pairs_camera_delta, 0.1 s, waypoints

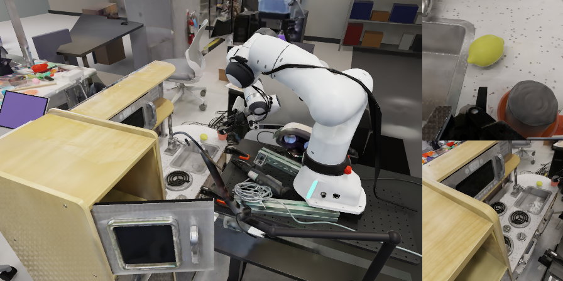R 59 -68 1505, -79 35 50, 25 -56 79, 75. Camera 857, 0 -83 -56

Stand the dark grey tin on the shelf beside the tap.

position x=+2 y=+6 z=+7 rotation rx=-1.4 ry=+0.0 rz=+1.0 grip=-1
